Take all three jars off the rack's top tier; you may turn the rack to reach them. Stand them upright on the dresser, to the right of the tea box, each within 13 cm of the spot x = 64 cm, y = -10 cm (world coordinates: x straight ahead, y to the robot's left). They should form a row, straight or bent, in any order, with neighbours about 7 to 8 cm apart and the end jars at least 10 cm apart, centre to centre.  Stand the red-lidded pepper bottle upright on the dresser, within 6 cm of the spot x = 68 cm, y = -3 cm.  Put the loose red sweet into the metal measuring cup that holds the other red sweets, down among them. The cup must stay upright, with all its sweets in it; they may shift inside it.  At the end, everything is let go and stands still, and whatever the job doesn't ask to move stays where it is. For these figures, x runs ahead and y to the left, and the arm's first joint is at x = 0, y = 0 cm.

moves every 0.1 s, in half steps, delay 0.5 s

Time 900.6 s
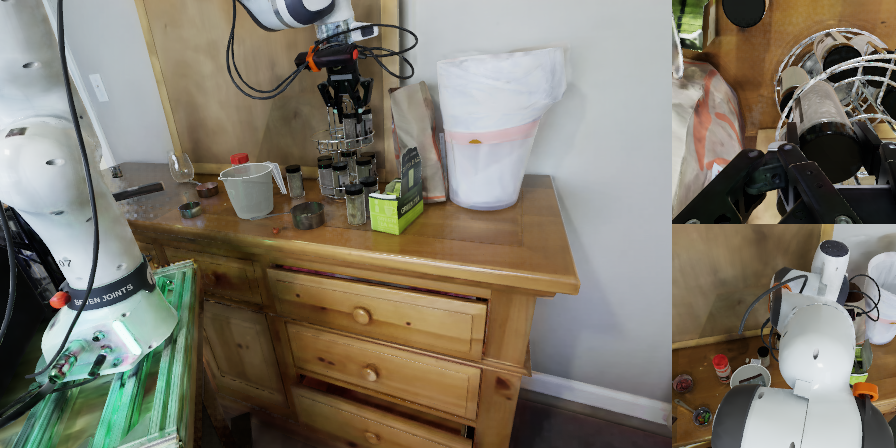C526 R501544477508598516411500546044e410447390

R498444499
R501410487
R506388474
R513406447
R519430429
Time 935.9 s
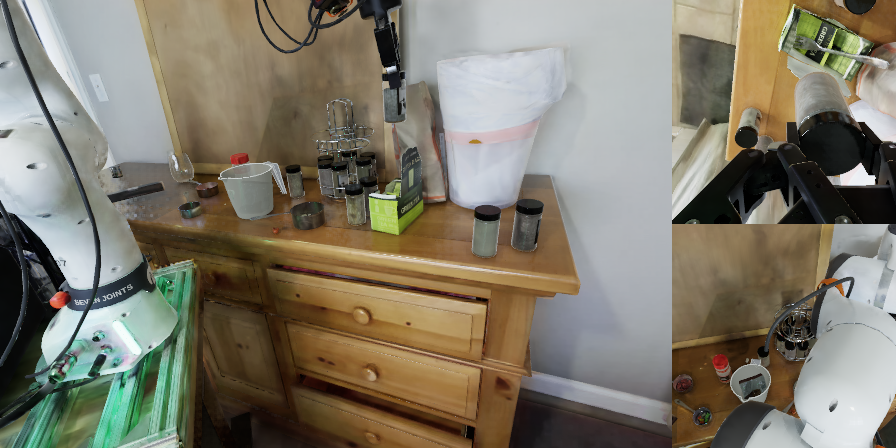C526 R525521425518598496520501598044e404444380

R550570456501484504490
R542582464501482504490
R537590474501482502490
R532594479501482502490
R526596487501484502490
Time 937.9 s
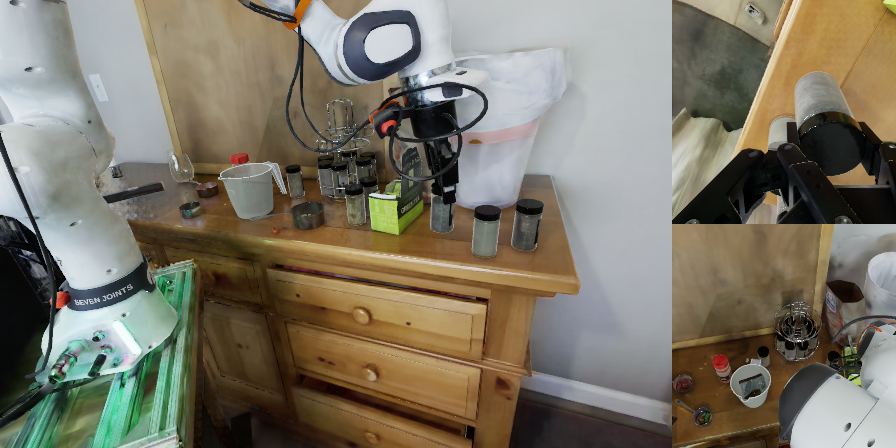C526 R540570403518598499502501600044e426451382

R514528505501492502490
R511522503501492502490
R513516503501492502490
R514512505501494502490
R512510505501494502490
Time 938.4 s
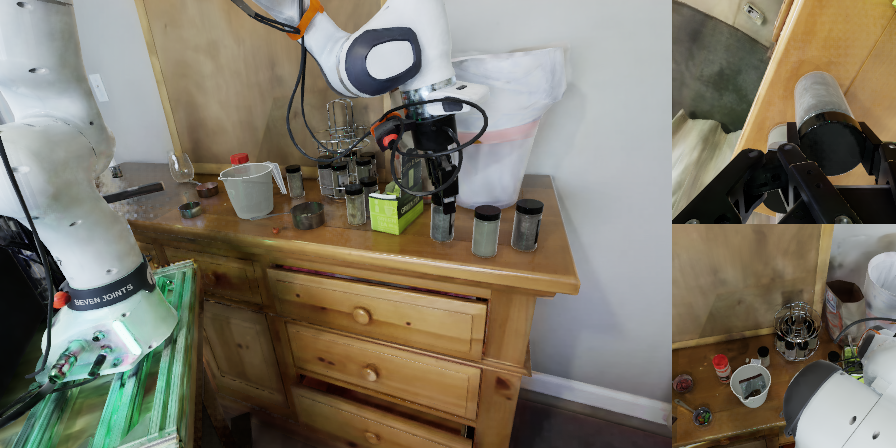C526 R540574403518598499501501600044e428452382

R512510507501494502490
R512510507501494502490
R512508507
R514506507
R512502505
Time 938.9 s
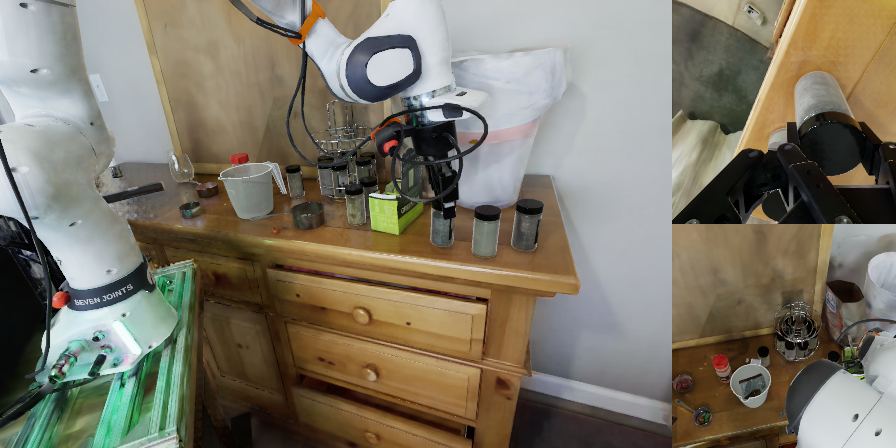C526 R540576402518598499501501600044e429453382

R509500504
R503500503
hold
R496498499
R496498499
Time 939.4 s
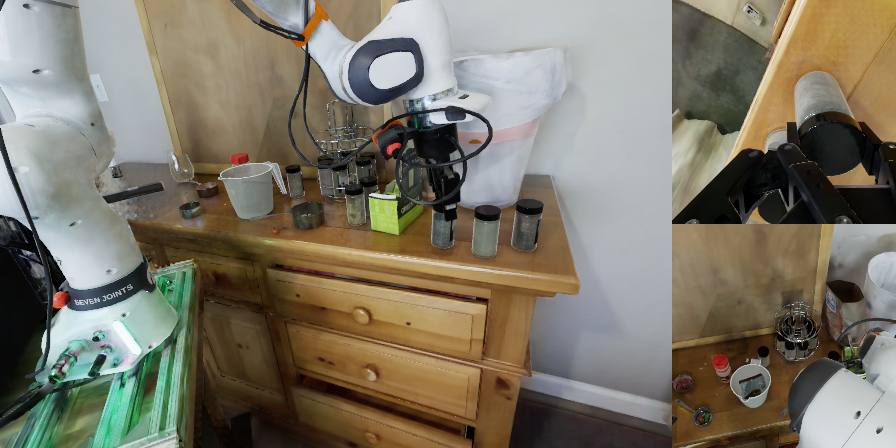C526 R541577403517598500498501600044e431454382

R496498499
R496498499
R496498499
R496498499
R496498499
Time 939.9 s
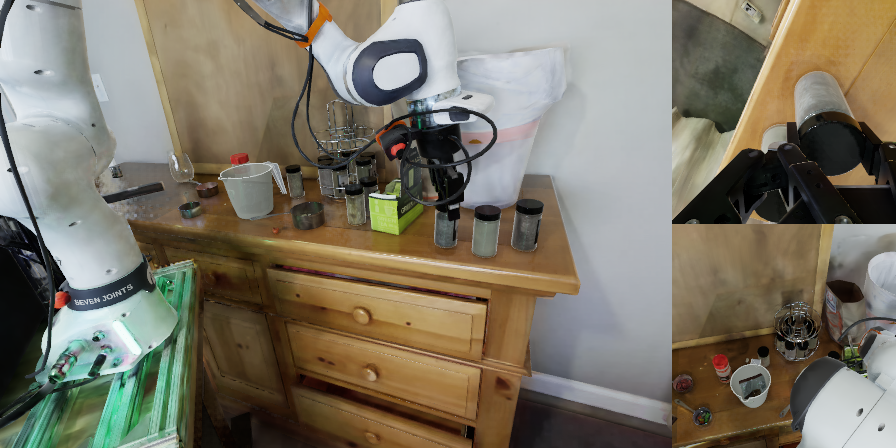C526 R542577403517598500498500600044e432454383

R496498499
R496498499
R498498499
R498496499
hold
R498498501
R496500501
R496506501
R496510501
R496510501
R496510501
R496510501500500500520
R496510501500500500520
R496510501499500498520
R498508501499500498512
R500506500
R504504501
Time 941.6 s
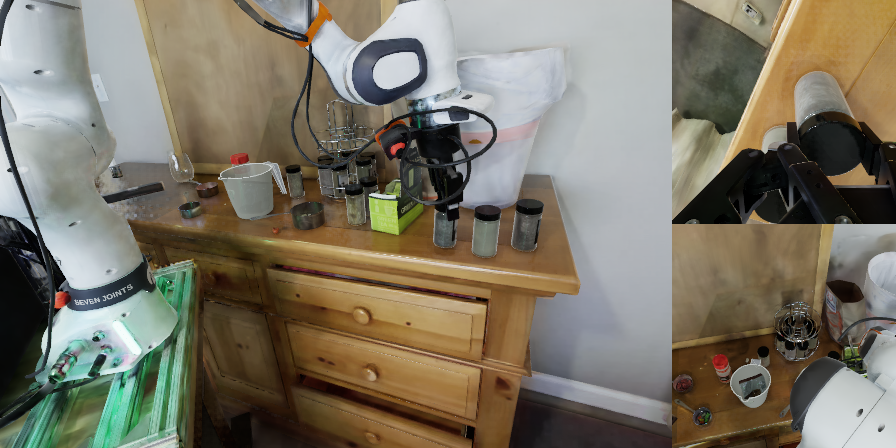C526 R542577403517599500498500600044e432454382

R504502501
R504502501
hold
hold
hold
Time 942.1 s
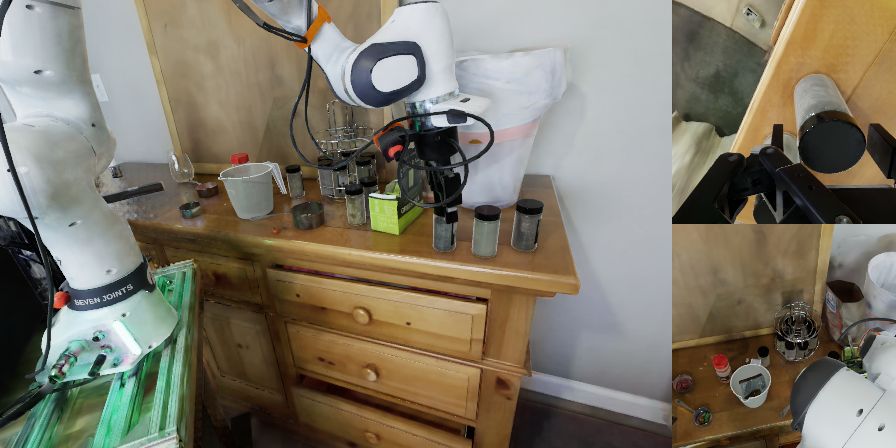C526 R541578403516599500498500600063e432454383

hold
hold
R502472499
R502442499
R481420482499488498500
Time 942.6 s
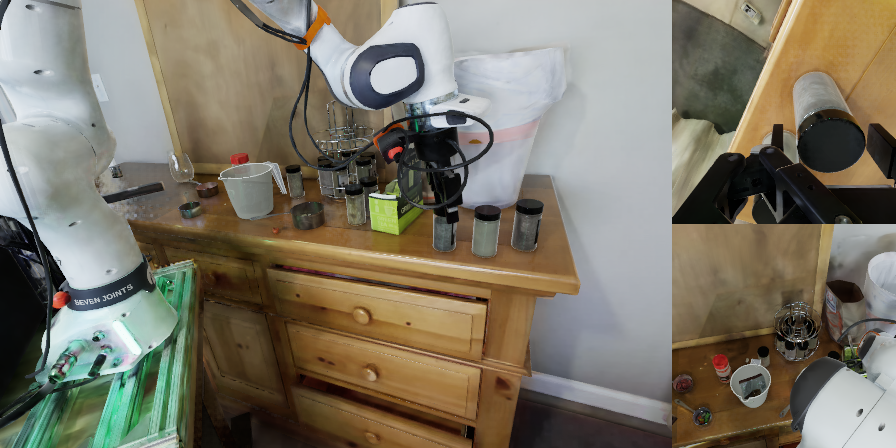C526 R541579404517598500498500600063e430453382

R454408467499474496500
R424424454499460496500
R398446448501452496500
R382472459503448495500
R377486474506446492500
R378496491506446492492
R380500500506446490492
R385504510508446490489
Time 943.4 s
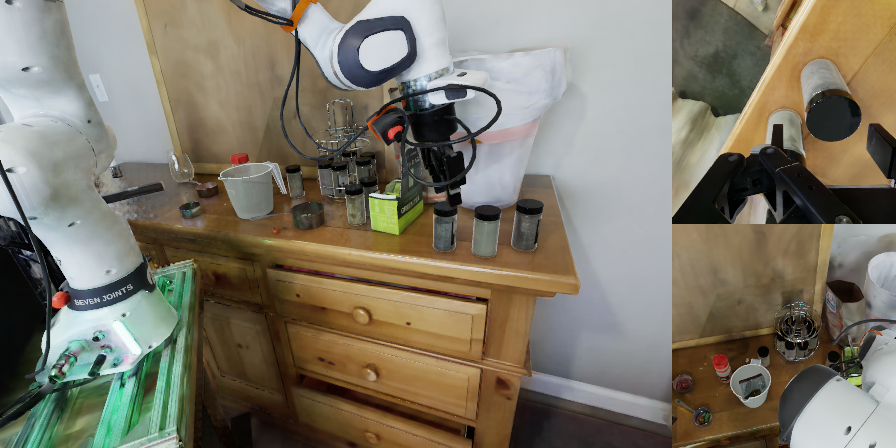C526 R535567398522598503481502598063e420449379

R389504519510444489495
R391506526510444489492
R396506527510444489500
R398508531510446489493
R399508535512446489500
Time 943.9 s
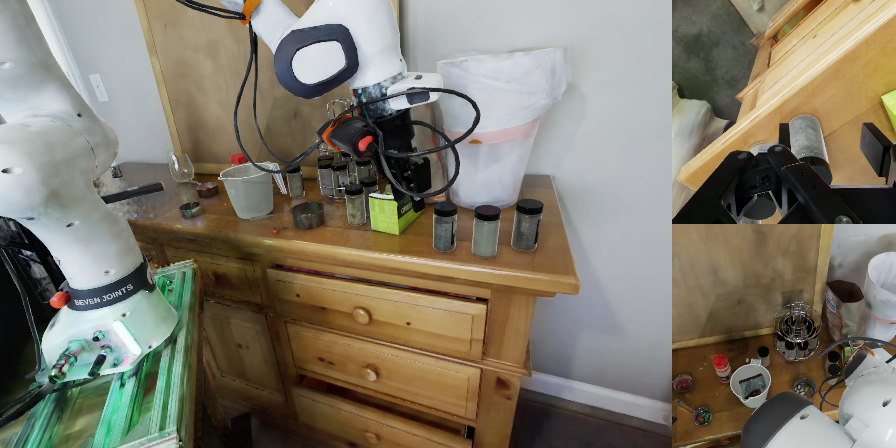C526 R518568397523597511453501588054e406445376

R402508538513446488493
R403508540513446488495
R405508541514446490492
R408508543514446490500
R409506547516446492500
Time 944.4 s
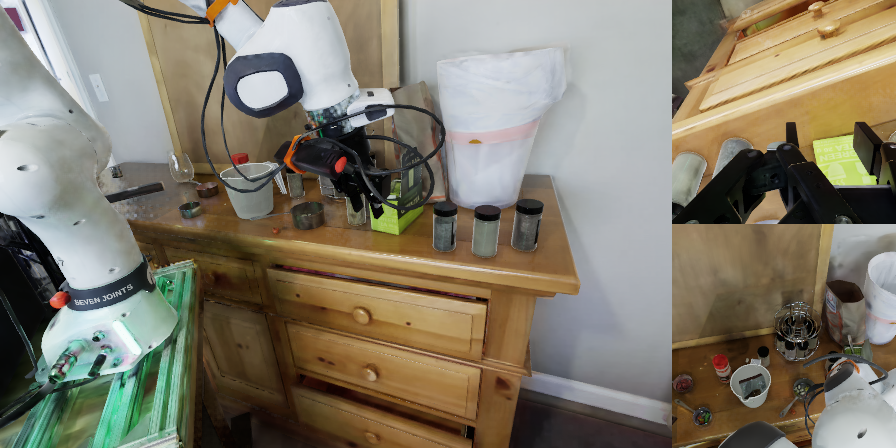C526 R500572403521595523427500568042e394443372

R409506549516446492500
R408504553519446493500
R409504555519444495500
R408504559520444499500
R409502561521444501500
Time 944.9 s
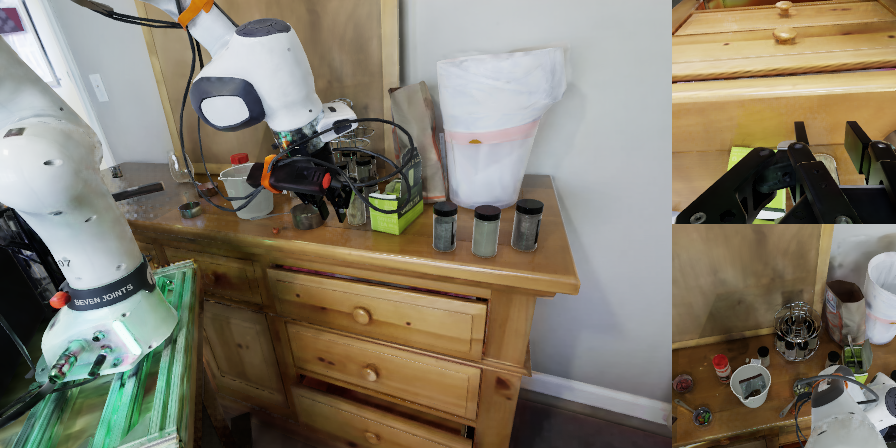C526 R484577410515593534408500540033e387444366

R413502564521446501500e493506473
R423500561521450501500e499504482
R439498551518460499500
R450500544515468500500
R457500540513476501500
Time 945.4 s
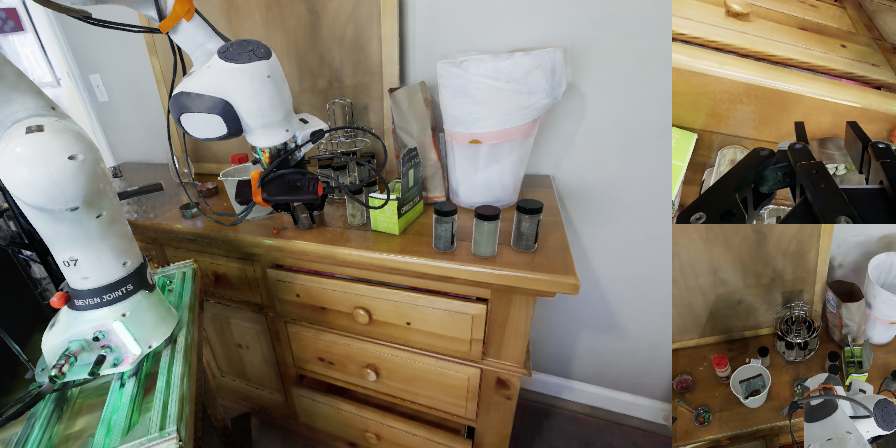C526 R466581420502590543400500505033e385445359

R462500535513480503500
R469502531511482503500
R474502526511484503500
R479502522511486503500
R481502522509488504500
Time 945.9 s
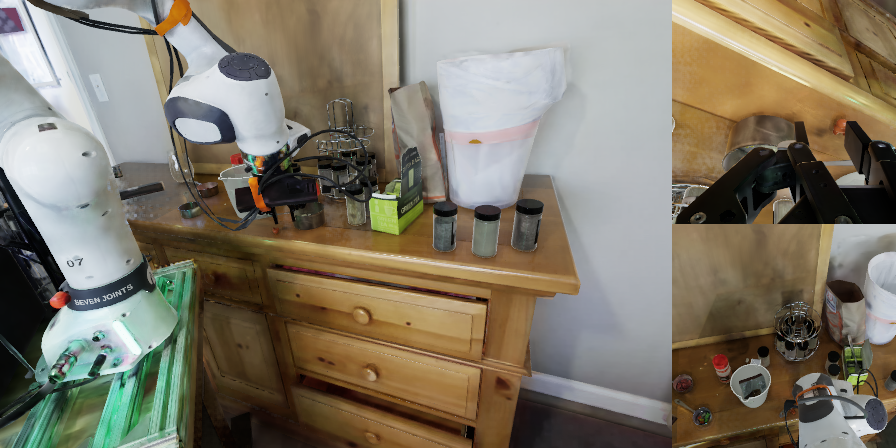C526 R456582427492588547401500484033e386445358

R481500522509488502500
R481500523509488502500
R485498521509490502500e505496513
R489498515509494502500e504498514
R495496512509496502500
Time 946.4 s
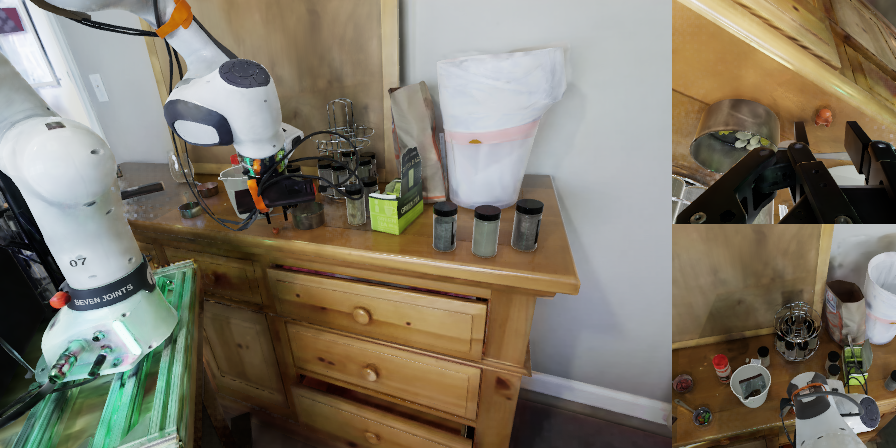C526 R453583430489587548403500477033e388445358

R498496509507496502500
R500494506507496502500
R500494506507496502500
R503492505506496500500
R505494505
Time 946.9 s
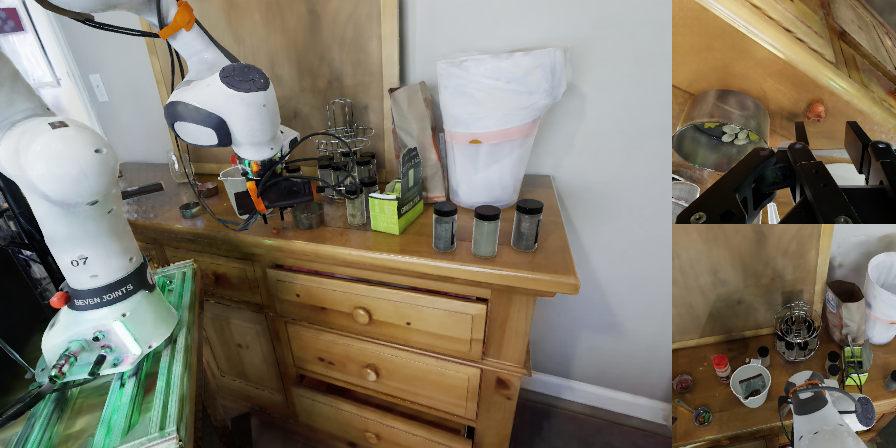C526 R450584432487587548403500474033e389445358

R503496503
hold
hold
hold
hold
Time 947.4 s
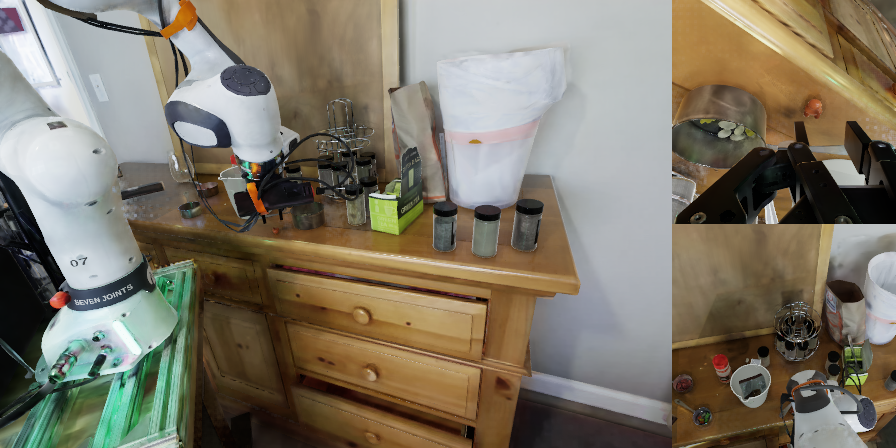C526 R450584433486585550404500473033e389445359

hold
R502508501
R505516505
R503526512
R500536516
R497546521
R500554523
R504550515493500498500
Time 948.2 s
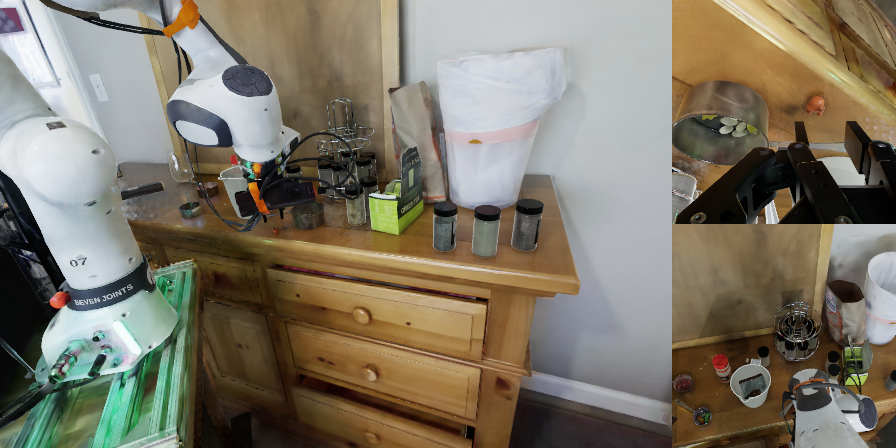C526 R450584434485584552404500472033e391444361

R508542508493500496500
R513528501493500496500
R512518497493502496500
R511510493495502495500
R509506494497502495500
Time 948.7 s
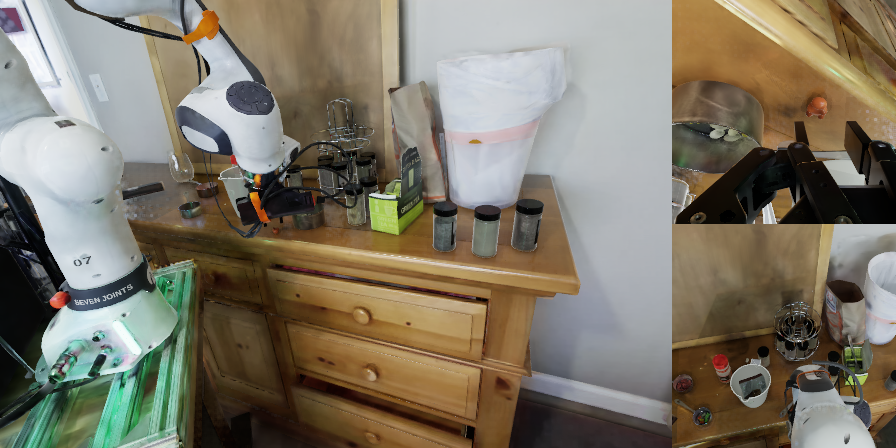C526 R448590438484583553404499472033e397444367

R508504492497502495467
R506504492497502495467
R503502495497502497470
R499502496498500499480
R497502497498500501489
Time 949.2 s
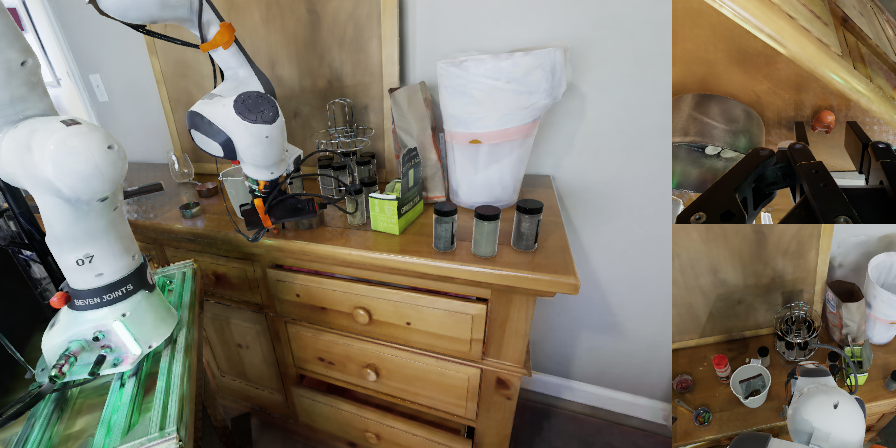C526 R449593439483584552404499472033e401444374

R497500497498500501489
R497500497498500501489
R497500497
R497500497
R497500497
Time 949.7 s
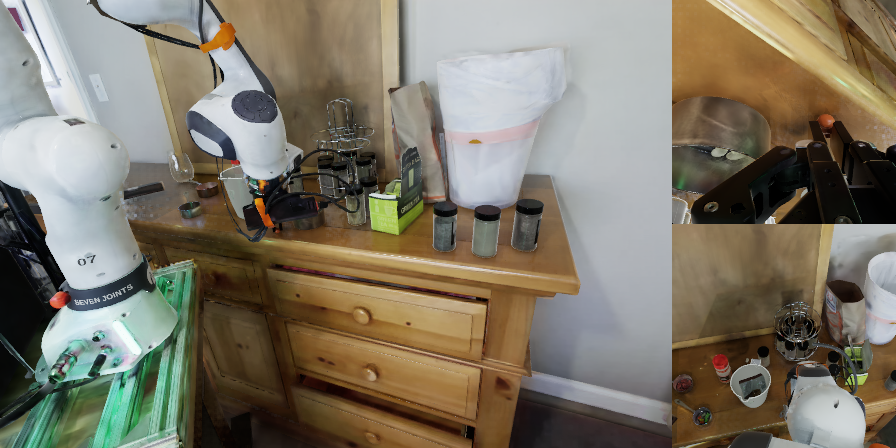C526 R450593439486585551404500472011e401444373

R497500497
R500482485
R504462474
R507444465
R509426464506504500490
R504408484508504500490
R495396505509502502490
R488382540504496501490e381518442
R484374564498494499490e391518464
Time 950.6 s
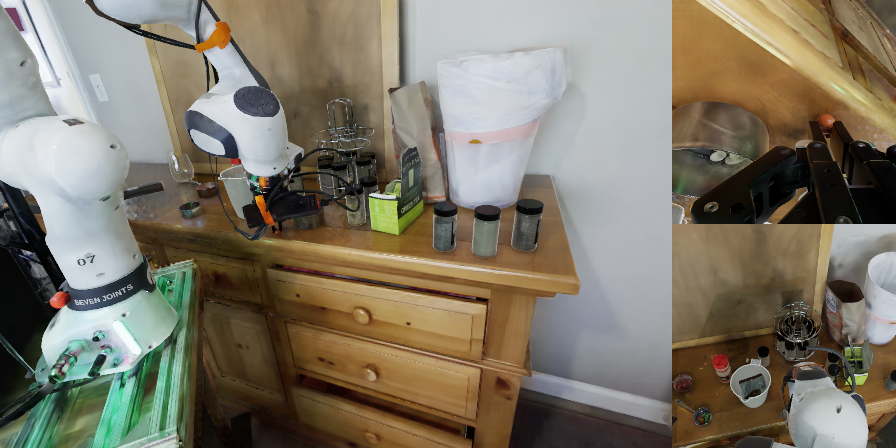C526 R451592435485587547404499471011e398444369

R474374581491490498490
R468376591487488497490
R458400583485488500490
R453422574485490500490
R449440565486490502490
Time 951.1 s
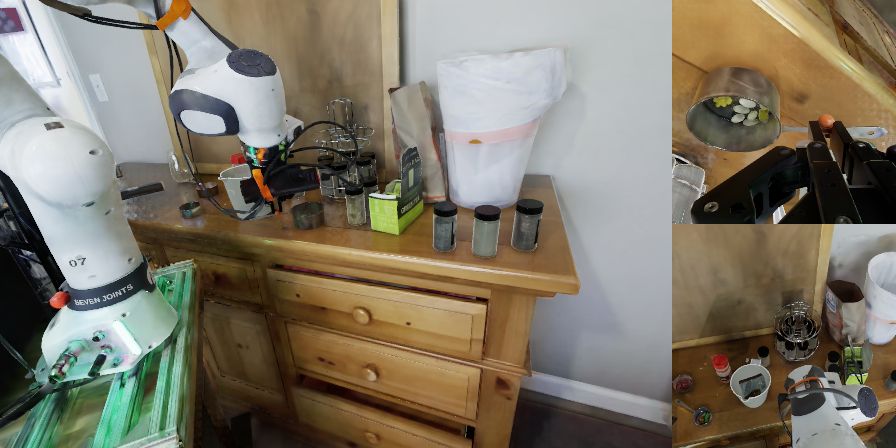C526 R452575437486587548404501471011e384446357

R440456561486490502490
R429466560486490502490
R423472560486490502490
R418480557485488500490
R415486555485488500490
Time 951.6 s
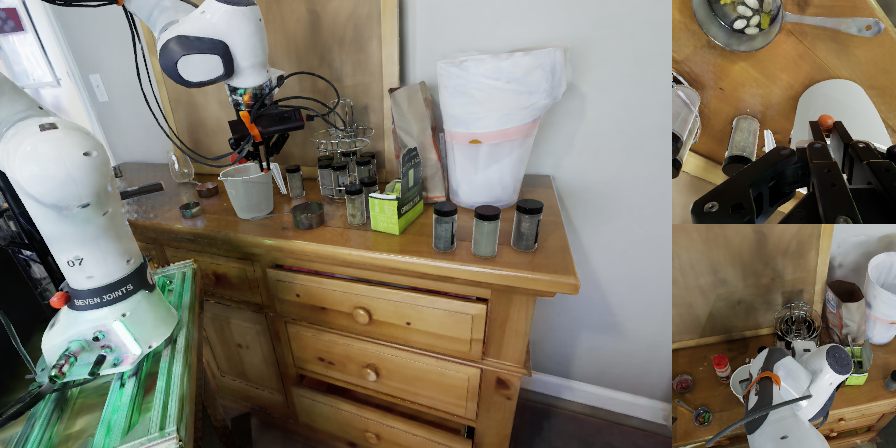C526 R445558453488591540407503465011e373448355

R414490551484490500490
R412498552484490500490
R412502552484490500490
R413508554484490500490
R415514555484490500490
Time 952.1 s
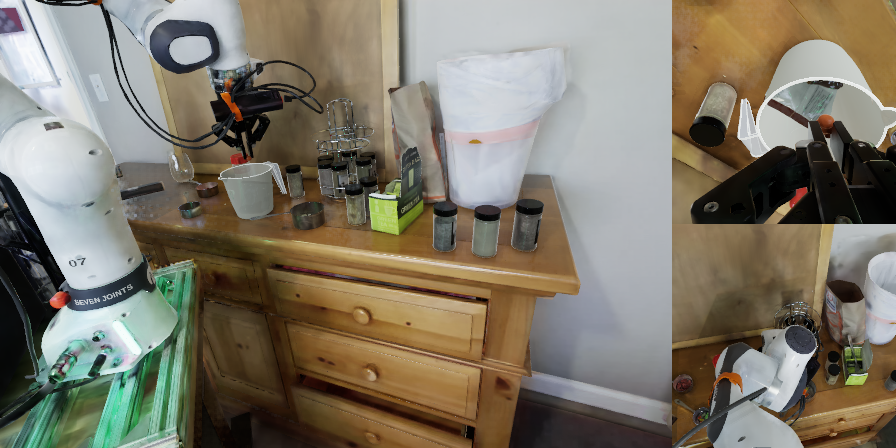C526 R432554464488594533409503459011e371448356

R416518559484490500490
R419520561484490500490
R420524566484490500490
R424528572485490500490
R427530577485490500490
